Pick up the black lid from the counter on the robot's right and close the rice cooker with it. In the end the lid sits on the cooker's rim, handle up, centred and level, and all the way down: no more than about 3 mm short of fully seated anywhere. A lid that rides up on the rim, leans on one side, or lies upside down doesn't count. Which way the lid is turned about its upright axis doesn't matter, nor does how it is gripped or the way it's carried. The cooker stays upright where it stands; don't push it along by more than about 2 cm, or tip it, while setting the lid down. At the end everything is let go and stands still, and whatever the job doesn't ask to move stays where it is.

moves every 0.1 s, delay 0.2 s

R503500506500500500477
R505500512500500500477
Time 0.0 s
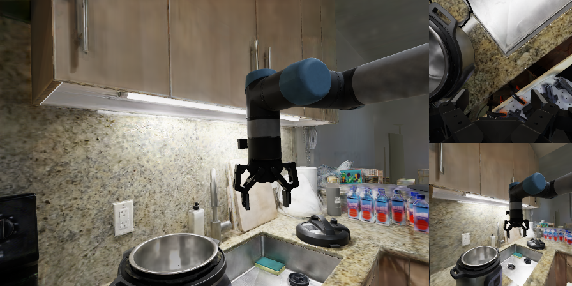C500 R530539379501600500599499511085

R513501527500500500479
R517502536500500500494
R527504551
R532505558
R539507564501501500500
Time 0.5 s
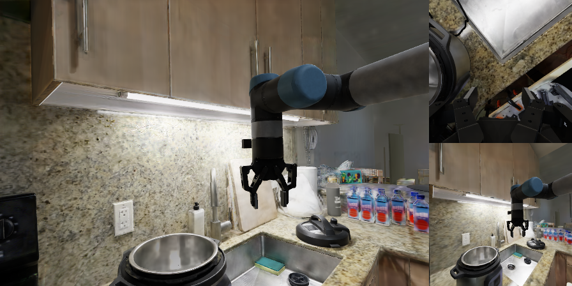C500 R535540391501600500599499511062

R540508564502501500500
R542510563503501500500
R543511563503501500500
R545512561503501500500
R545513561503502501500
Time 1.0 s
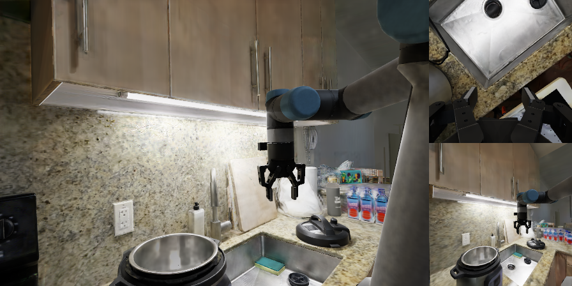C500 R553543420501600504600499509062

R546514560504501501500
R546514560504502501500
R547515559504501500500
R547516559504502500500
R548518558504501500500
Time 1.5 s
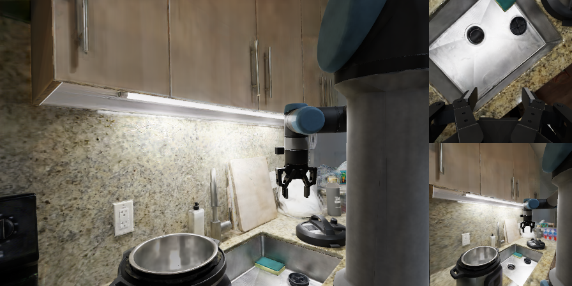C500 R573548448500599510600499507062

R548518557504502501500
R548519556504502501500
R548520556504502501500
R549522556503501500500
R549522556503501500500
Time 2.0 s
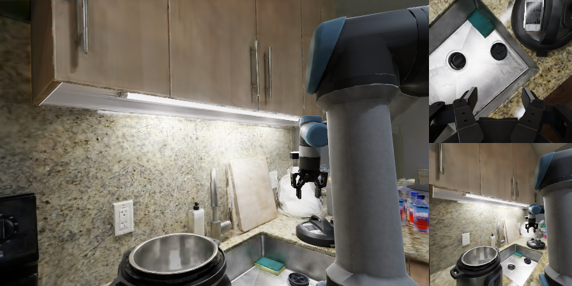C500 R594556474500598517600499504062

R549524555503501500500
R548525554503501501500
R545526550502501501500
R542525547502501501500
R534524538
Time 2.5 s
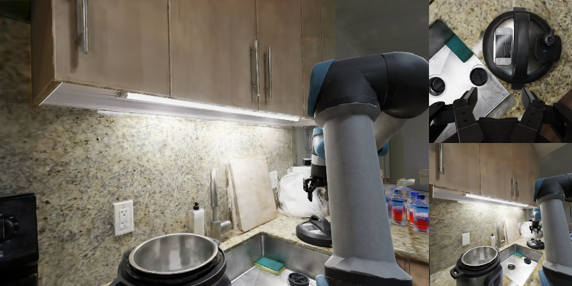C500 R616565499500597522600500503062

R528522532
R518517520
R513513515
R505508505
R502506502
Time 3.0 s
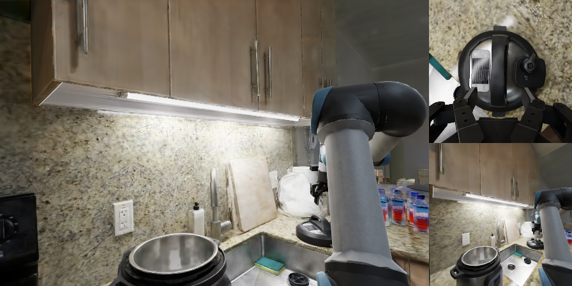C500 R627573512500597524600500502062

R500504499
R500502499
R500502499
R500502499
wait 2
R499506502
R498510505
R496520510500501500500
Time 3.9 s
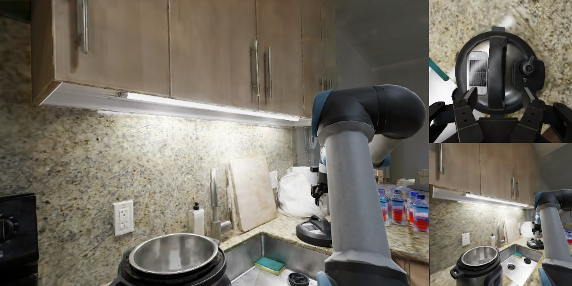C500 R627575513499597523600500502062

R494526514
R494529515
R495527513501501500500
R497524510
R498522508
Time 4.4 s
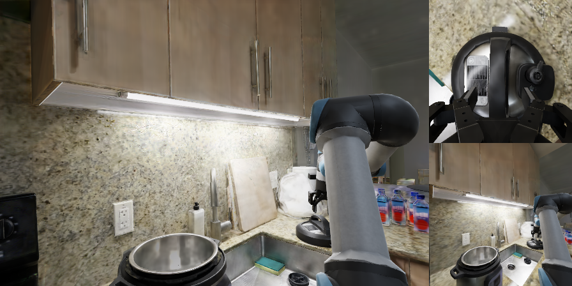C500 R626585518499597523600500501062

R499518505
R499515505
R499510503
R498507503
R499502502
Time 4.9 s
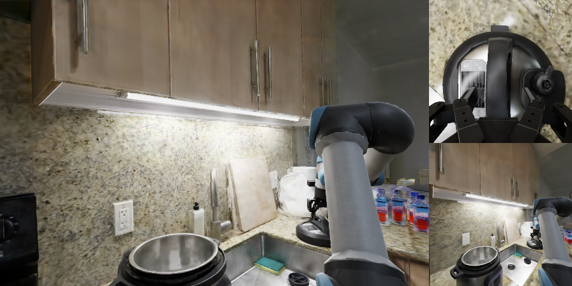C500 R625593520499597524600501500062

R499501502
hold
hold
hold
R499500500500500499460
R499500500500500499460
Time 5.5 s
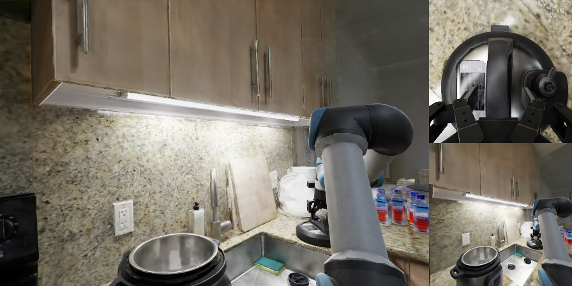C500 R625594520499597524600501500062

R500500500500500500460
R500499500500500500460
R500499500500500500470
R500500500500500500473
R500500500500500500473
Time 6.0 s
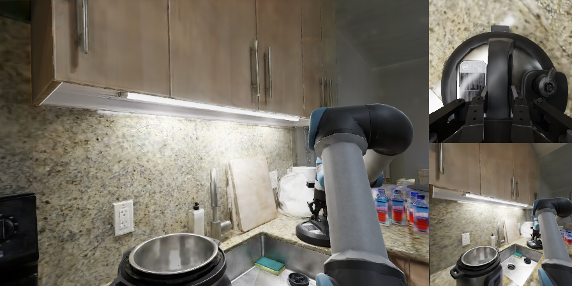C500 R625594521500597524600500500027

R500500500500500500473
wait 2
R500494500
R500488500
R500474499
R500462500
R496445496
